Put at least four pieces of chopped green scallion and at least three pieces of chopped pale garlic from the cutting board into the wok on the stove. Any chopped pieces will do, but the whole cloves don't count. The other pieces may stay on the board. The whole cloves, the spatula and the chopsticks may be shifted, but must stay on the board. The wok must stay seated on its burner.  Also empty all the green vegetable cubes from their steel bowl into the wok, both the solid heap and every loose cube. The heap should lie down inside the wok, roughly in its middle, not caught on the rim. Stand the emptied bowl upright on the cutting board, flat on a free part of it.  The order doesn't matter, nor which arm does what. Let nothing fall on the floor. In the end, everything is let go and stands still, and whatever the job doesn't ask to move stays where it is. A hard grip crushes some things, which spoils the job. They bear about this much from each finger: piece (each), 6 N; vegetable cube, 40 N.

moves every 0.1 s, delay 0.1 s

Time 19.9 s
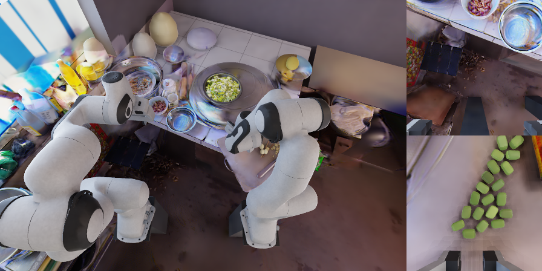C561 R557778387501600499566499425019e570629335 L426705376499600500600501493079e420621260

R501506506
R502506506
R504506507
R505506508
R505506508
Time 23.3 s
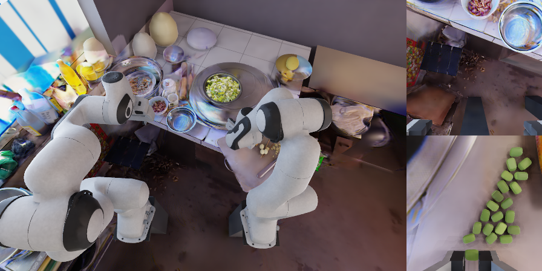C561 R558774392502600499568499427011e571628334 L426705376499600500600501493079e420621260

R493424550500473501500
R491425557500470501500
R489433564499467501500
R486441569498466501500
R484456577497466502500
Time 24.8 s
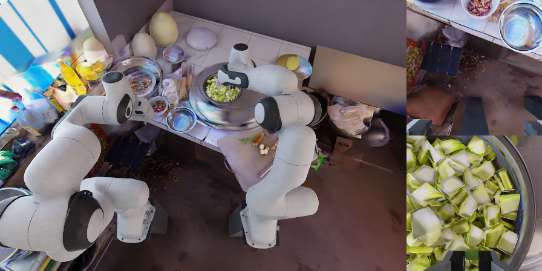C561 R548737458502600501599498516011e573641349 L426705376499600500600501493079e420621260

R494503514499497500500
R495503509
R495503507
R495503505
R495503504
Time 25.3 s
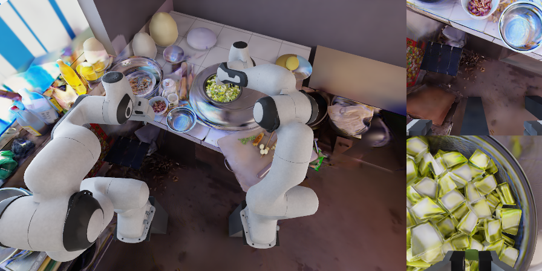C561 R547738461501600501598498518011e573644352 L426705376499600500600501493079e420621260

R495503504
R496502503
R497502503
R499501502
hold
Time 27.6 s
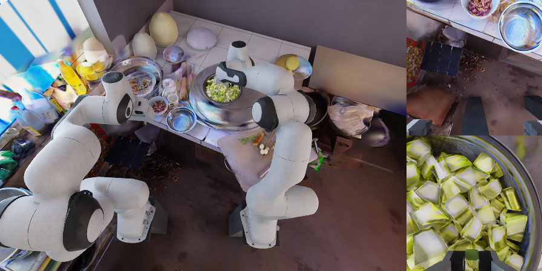C561 R546738462501600500598499519014e573646353 L426705376499600500600501493079e420621260

R501499499500500500507
R501499499
R501499499
R501499499
R501499499
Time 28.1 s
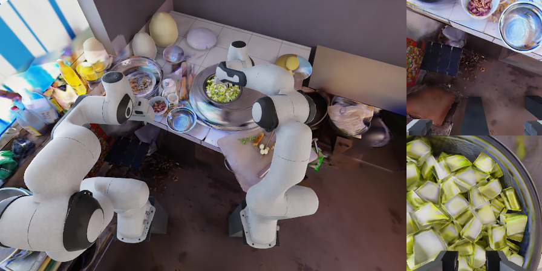C561 R546738463501600501598499519023e573646353 L426705376499600500600501493079e420621260

R501500498
R502500492500498500500
R503499486500496500500
R506497470500491500500
R509495457500487501500
R513494436501480501500
R517494420502475501500
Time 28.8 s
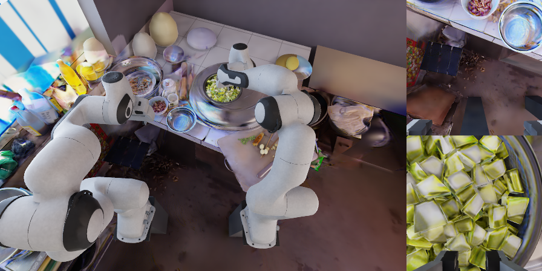C561 R548738455502600498596499529023e574640348 L426705376499600500600501493079e420621260

R520502408503470502500
R521510401503467502500
R521525401503465502494
R520536405503464502494
R518547414503463502500
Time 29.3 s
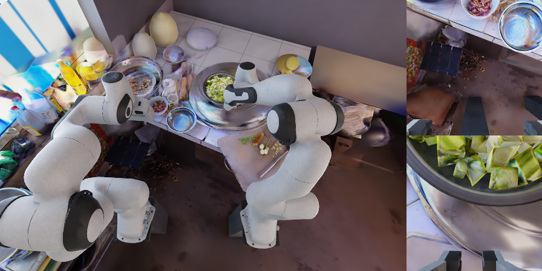C561 R555742424502600498576499565016e577626331 L426705376499600500600501493079e420621260

R515553423503463503500
R513551438503467503500
R510547450503471502500
R506538470504480502500
R503534485504487502500
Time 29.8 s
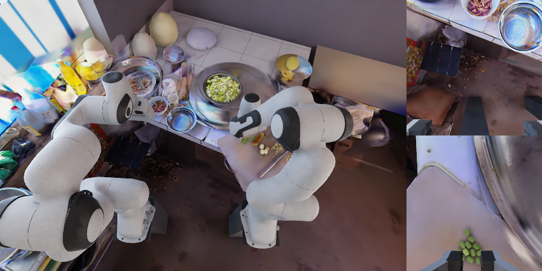C561 R561761396502600498541501591015e579623325 L426705376499600500600501493079e420621260

R501527498503494502500
R499523506503497502500
R497517509502499502500
R495513510502500502500
R494509512503501502500
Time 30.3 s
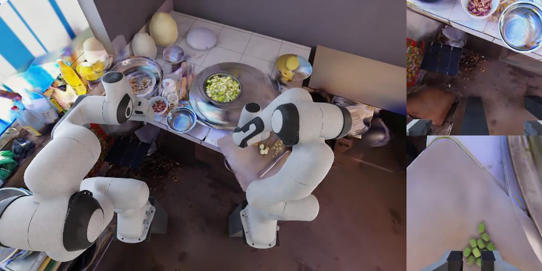C561 R563769391502600499532501595015e580625329 L426705376499600500600501493079e420621260

R495507513503501502500
R495506513503501502500
R495506512503502502500
R495506512503502502500
R496506511
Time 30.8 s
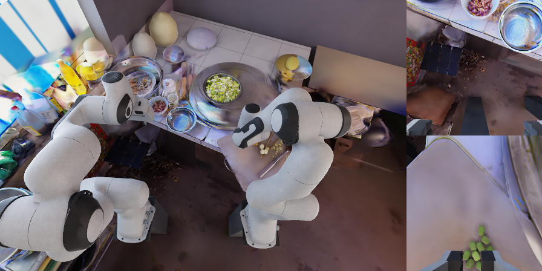C561 R562770391501600500531500595015e580625330 L426705376499600500600501493079e420621260

R497505508
R498503505
R499501502
hold
R500498499
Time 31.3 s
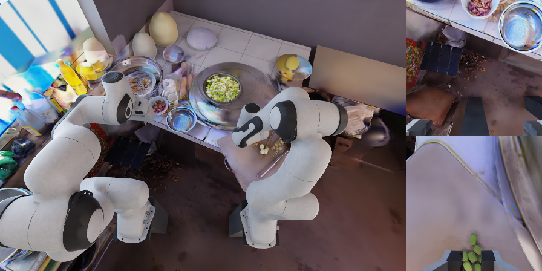C561 R561771394500600501533499594015e580627333 L426705376499600500600501493079e420621260

R501498499
R501498499
R501498499
R501498499
R501498499
R501498499
R501498499
R501498499
R501498499
R501498498
R501498498
R501499498
R500499497
R500500497
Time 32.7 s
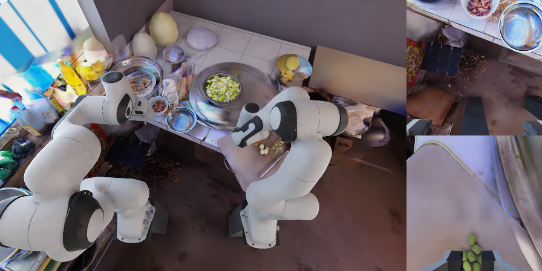C561 R562771394500600502533498594015e580627332 L426705376499600500600501493079e420621260

hold
hold
hold
hold
hold
R500500501
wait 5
R498501503500503500500
R496503504500507500500
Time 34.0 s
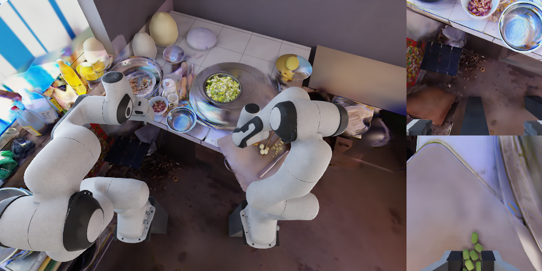C561 R562771393500600501533499594015e580627332 L426705376499600500600501493079e420621260

R491507507500514500500
R487511510500520500500
R485516511499520500500
R486521511499517501500
R490525509499512501500
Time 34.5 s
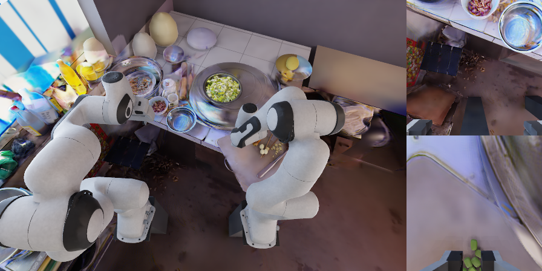C561 R559772394501600502549498587015e578627333 L426705376499600500600501493079e420621260

R495528507499507501500
R500524504499504501500
R503520503
R503514503
R502511503
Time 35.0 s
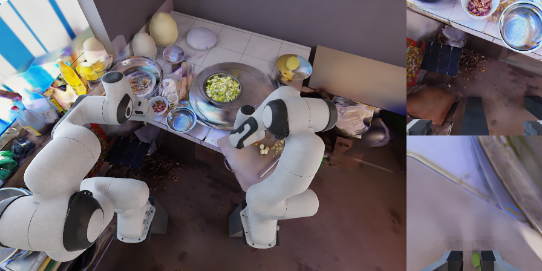C561 R559777394501600501556499583015e577631338 L426705376499600500600501493079e420621260

R500509503
R499508503
R498508503
R498508503
R498508503
R498508503
R498508503
R499506503
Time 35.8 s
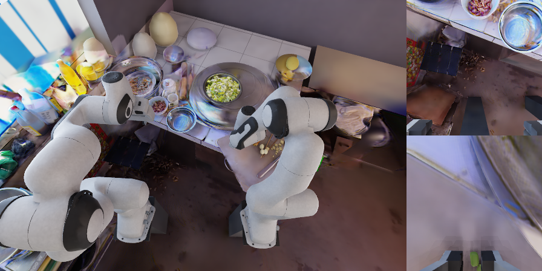C561 R559778394501600501556499583015e577631339 L426705376499600500600501493079e420621260

R499504503
R500501502
hold
hold
hold
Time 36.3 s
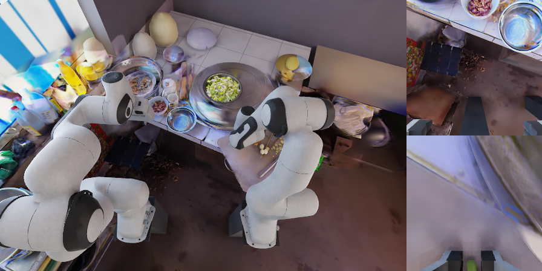C561 R559779395501600501556499583015e577633340 L426705376499600500600501493079e420621260

hold
hold
hold
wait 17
R500501500500500500494
R500501500500500500494
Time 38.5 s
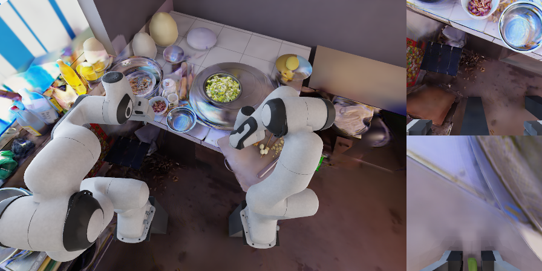C561 R559779395501600501556499583015e577632340 L426705376499600500600501493079e420621260

hold
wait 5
R500494501
R500488501
R498471505
R497455508
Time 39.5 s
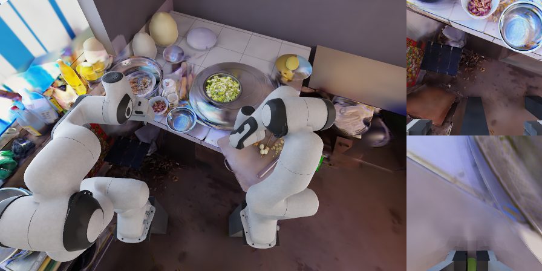C561 R559778396501600501556498583007e577631338 L426705376499600500600501493079e420621260

R493437522499502500500
R490425536
R486420549499503500500
R482420558499503501500
R478432567498503502500
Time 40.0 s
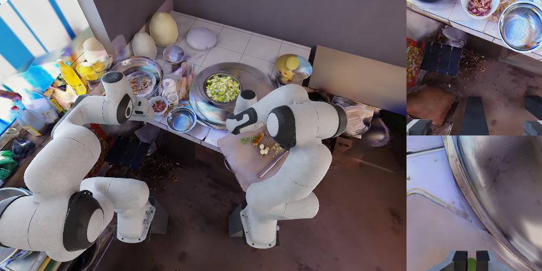C561 R556756407502600503558497581007e576624328 L426705376499600500600501493079e420621260

R476443574498503502500
R474464582497503503500
R470481588496504503500
R469500585496504504500
R471514581496504503500
